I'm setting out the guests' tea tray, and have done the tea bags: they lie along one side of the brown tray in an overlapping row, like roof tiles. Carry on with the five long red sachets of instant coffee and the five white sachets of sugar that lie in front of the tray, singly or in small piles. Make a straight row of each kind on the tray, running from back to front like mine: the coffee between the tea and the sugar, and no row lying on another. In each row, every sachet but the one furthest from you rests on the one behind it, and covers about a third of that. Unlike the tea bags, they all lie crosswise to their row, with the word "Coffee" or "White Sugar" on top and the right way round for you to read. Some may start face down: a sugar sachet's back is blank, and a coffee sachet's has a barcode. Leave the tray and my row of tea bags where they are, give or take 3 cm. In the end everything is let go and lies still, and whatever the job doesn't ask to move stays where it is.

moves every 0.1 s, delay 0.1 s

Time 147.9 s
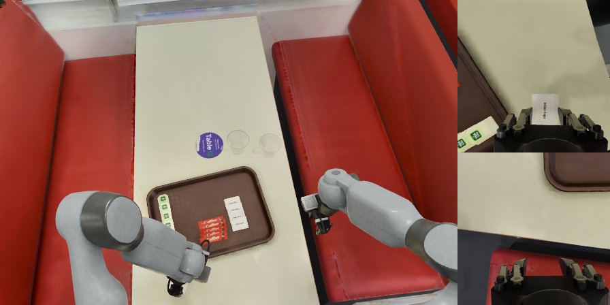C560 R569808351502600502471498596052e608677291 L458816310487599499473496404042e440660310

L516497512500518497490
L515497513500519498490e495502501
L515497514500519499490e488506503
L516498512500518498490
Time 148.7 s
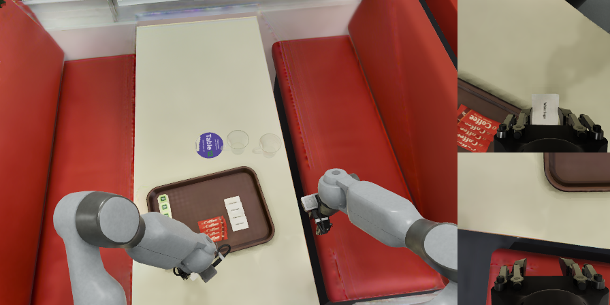C560 R569808351502600502471498596052e608677291 L469814322493600504425498434042e438661310

L517499513501519498490
L514498513501519499490e491508504
L513498514501518500490e484513506
L517500512501518498490
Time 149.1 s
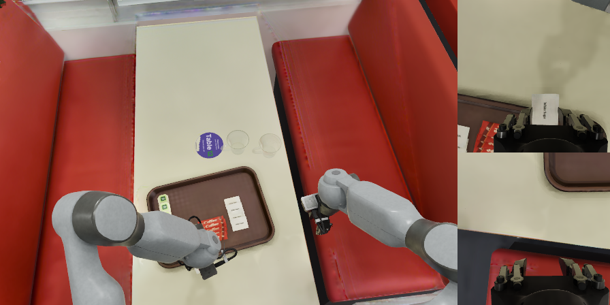C560 R569808351502600502471498596052e608677291 L475813328496600507409499458042e437663311

L518500512502519498490
L515500512502519500490e491511505
L514499513502519500490e484516507
L517500512501517498490
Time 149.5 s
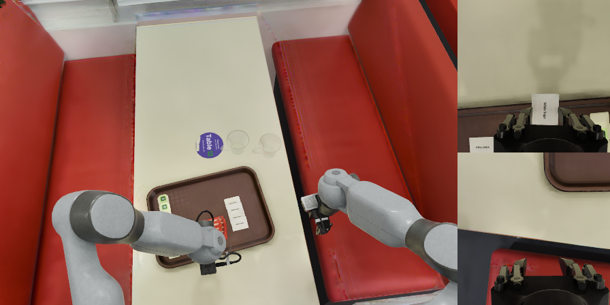C560 R569808351502600502471498596052e608677291 L482813333499600510401500486042e435666313

L517500512502518499490
L516500513502519500490e492513506
L514501513502519501490e486518507
L516501513502517499490
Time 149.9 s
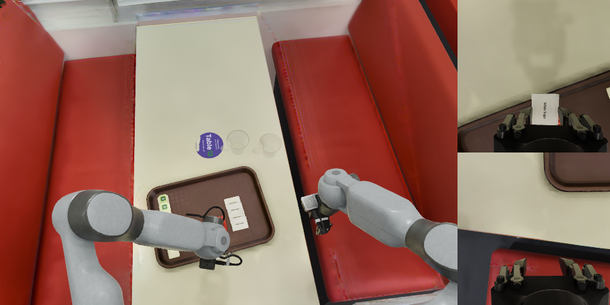C560 R569808351502600502471498596052e608677291 L488813338501599512401500515042e433670314

L517500512503518499490
L515501512503519500490e494513505
L513502512503519501490e490518506
L516502512503517500490
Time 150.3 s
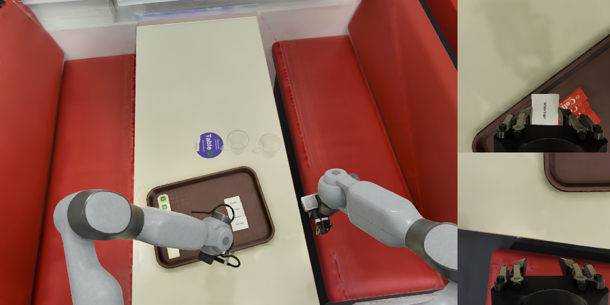C560 R569808351502600502471498596052e608677291 L494813343504599516409497542042e431674316

L517501512503518500490
L516502512503518501490e496515505
L513503513503518502490e492520506
L516503512503518501490
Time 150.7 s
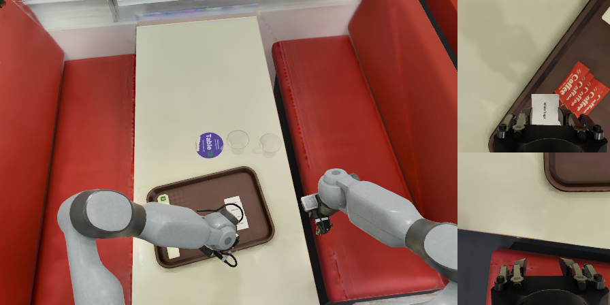C560 R569808351502600502471498596052e608677291 L500814348507598518425493565042e431678318

L516502512504518501490
L515504511504518501490
L513506511504518502490e502512504
L512507512504518502490e503513505
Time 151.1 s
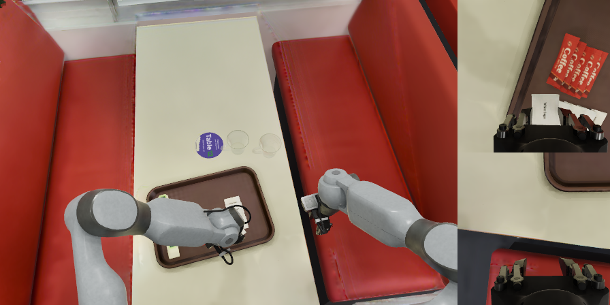C560 R569808351502600502471498596052e608677291 L506815353510597522446487583042e433681319

L513510509504517501490
L509512509504516502490
L505510503502510501490
L501508502501504501490
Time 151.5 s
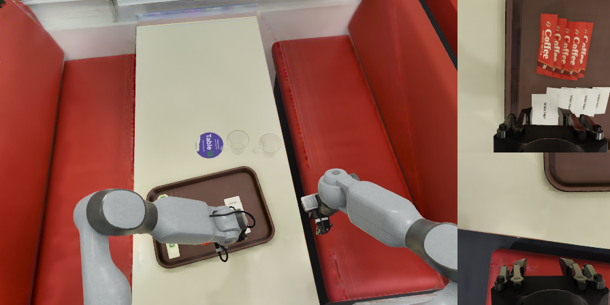C560 R569808351502600502471498596052e608677291 L511819357513596525468481593042e436685321

L500510499501503501490e496512503
L501510499501503500490e493514503
L501508498
L501505500500502499490
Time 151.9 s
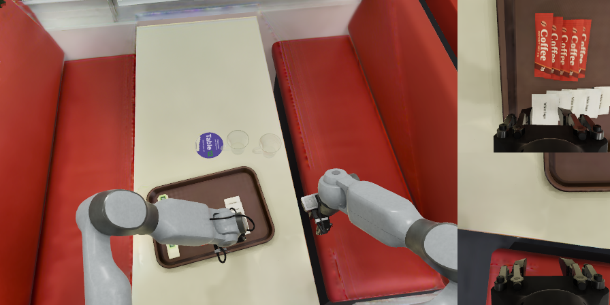C560 R569808351502600502471498596052e608677291 L511822357513596526472479594042e436688322

L501505500
L500506500500502500490
L500507500
L501505500e496509501
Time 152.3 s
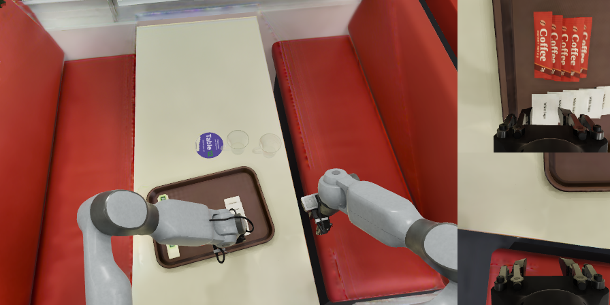C560 R569808351502600502471498596052e608677291 L511824357514596526475478594042e435690322

L501503499e495508501
hold
hold
hold
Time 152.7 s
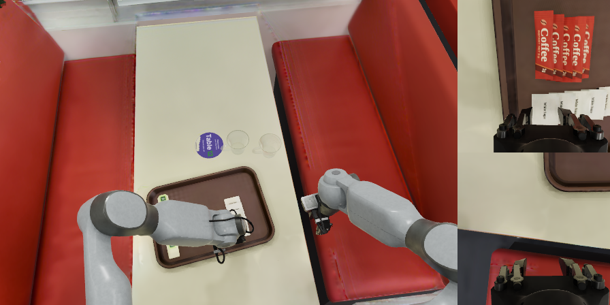C560 R569808351502600502471498596052e608677291 L511825357514596525475479594042e435692322

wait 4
L500500500500500500514
L500500500500500500512
L500500500500500500510
hold
hold
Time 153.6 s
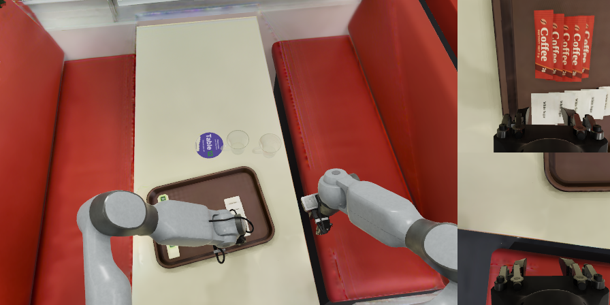C560 R569808351502600502471498596052e608677291 L511825357514596525475479594053e434692322

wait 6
L500487500499500501500
L500474500498500502500
L488472498498501501500
L474480494498501501500
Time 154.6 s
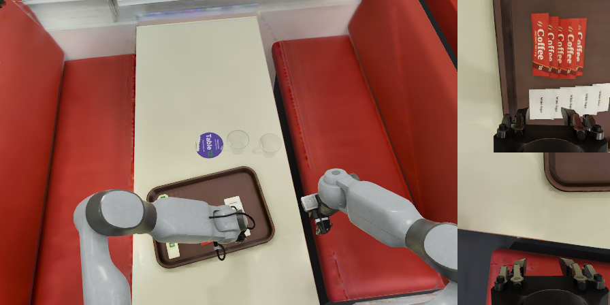C560 R569808351502600502471498596052e608677291 L510819357513596524476480595053e433687321

L465486492497500502500
L480492493
L478495495499500502536e496482492
L469495492498500502536e493479490
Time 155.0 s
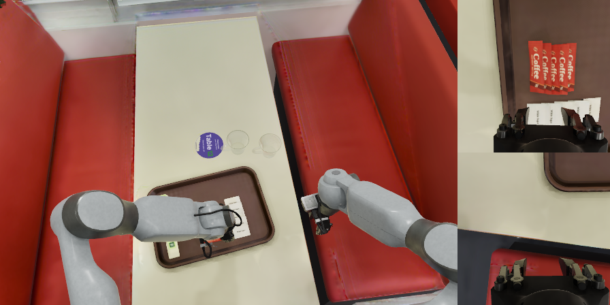C560 R569808351502600502471498596052e608677291 L500814355512597521476482595058e425680317

L463494492497500502524
L474497494498500501507
L475498494499500501500
L470497492498500502500e492483489
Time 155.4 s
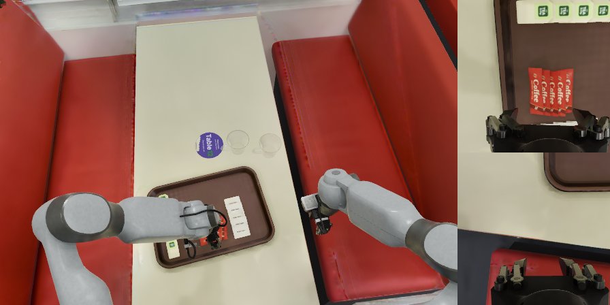C560 R569808351502600502471498596052e608677291 L488812352510598518477484596088e421674313

L463496491497499502500e492481487
L475497494
L474499494498500501500
L470498492497501501500
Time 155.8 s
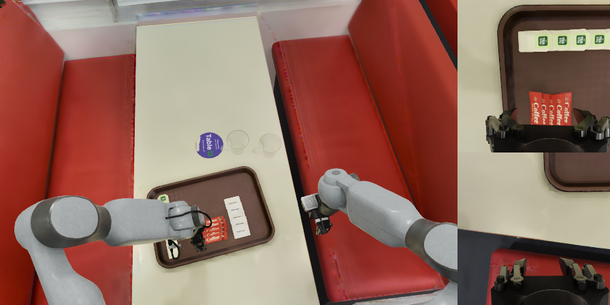C560 R569808351502600502471498596052e608677291 L477811350508598516477487596089e417669309

L463497492498500502500e488487487
L476498494e496489491
L475499493498499501500
L468498492497500501500
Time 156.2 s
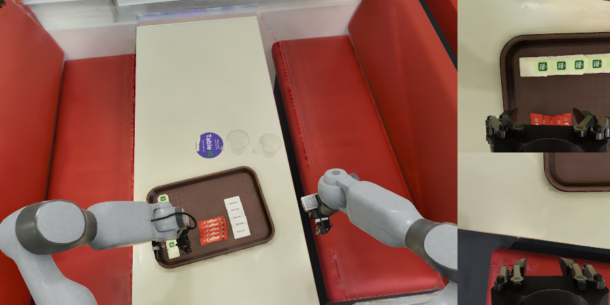C560 R569808351502600502471498596052e608677291 L465810347506599513477489597089e412665305

L462498493497500502500
L475498495
L475498494499499501500
L470498492498500501500
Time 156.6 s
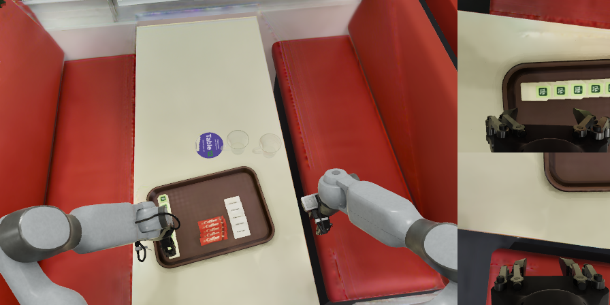C560 R569808351502600502471498596052e608677291 L453809345504599510478491597089e407663300

L464499491497499502500
L475499495
L475499495498500501500
L469498494
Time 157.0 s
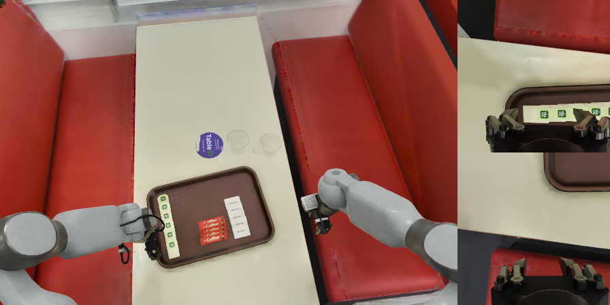C560 R569808351502600502471498596052e608677291 L442809341503600507478494597089e403661296

L463498494498499502500
L475499495
L475498496499499501500
L468498494498500501500
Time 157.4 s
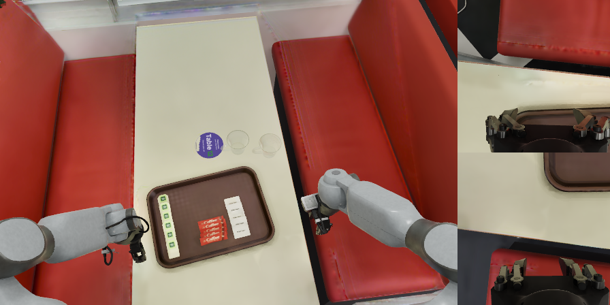C560 R569808351502600502471498596052e608677291 L430808339501600505478496597089e399659292

L464499494498499501500
L475499496e484504488
L479499496498499501500e482506488
L481499496
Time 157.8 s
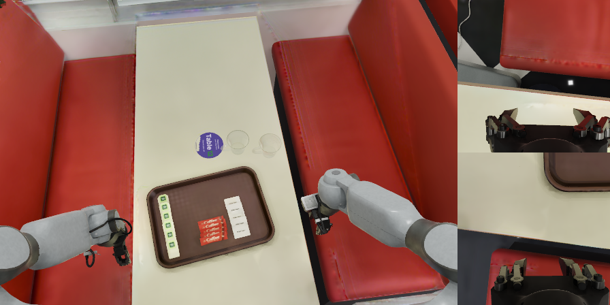C560 R569808351502600502471498596052e608677291 L418808336500600502478498597089e395659287

L482498499
L485499497499500501500
L488499498e486507491
L491499499e483509489
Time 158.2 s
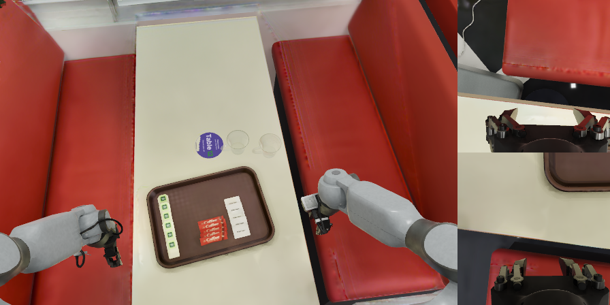C560 R569808351502600502471498596052e608677291 L412808335498600500478500597089e391660284

L495499500
L495498500
L494499499
L493500498499500501500e487509491
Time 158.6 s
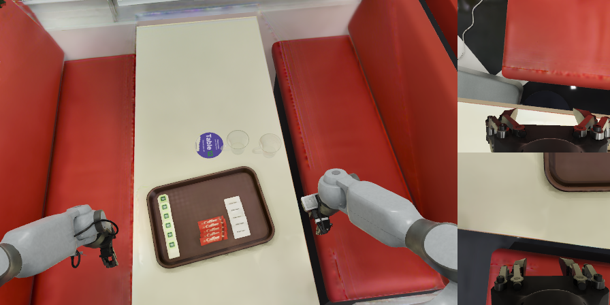C560 R569808351502600502471498596052e608677291 L409808335499600500478499597089e387663281

L494500498e484511490
L498499501
L499498501
hold
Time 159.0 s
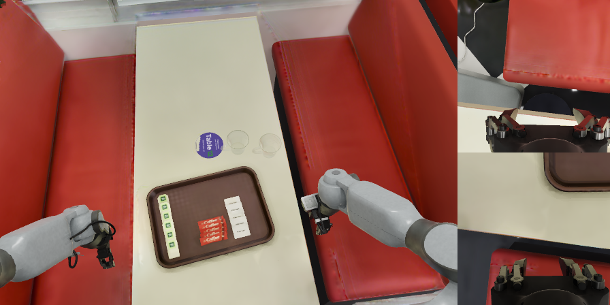C560 R569808351502600502471498596052e608677291 L407808334498600499478500597089e383665279

hold
hold
hold
hold
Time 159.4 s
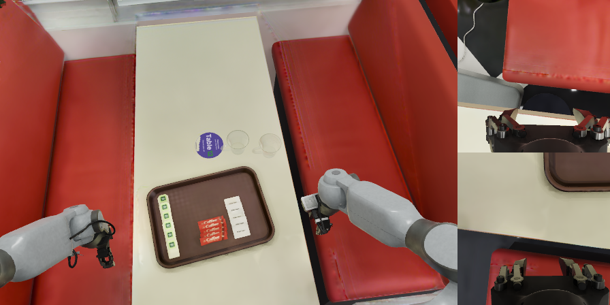C560 R569808351502600502471498596052e608677291 L407807334498600500478500597089e383665278

hold
hold
hold
hold
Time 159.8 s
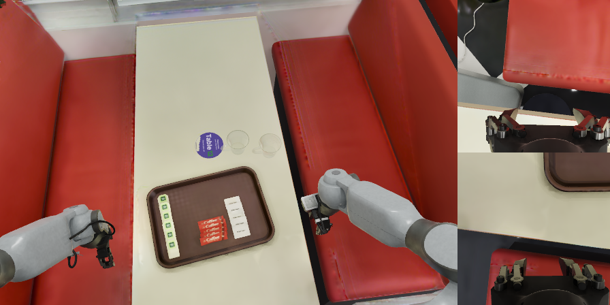C560 R569808351502600502471498596052e608677291 L407807334498600500478500597089e383665278

hold
hold
hold
hold
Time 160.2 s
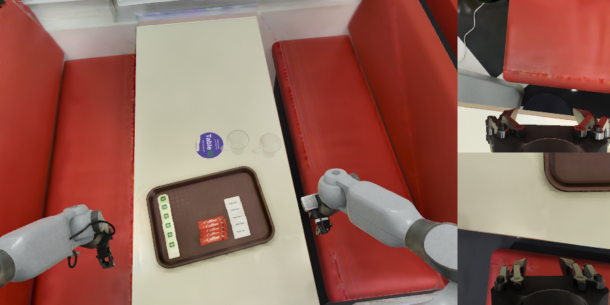C560 R569808351502600502471498596052e608677291 L407807334498600500478500597089e383665278

done
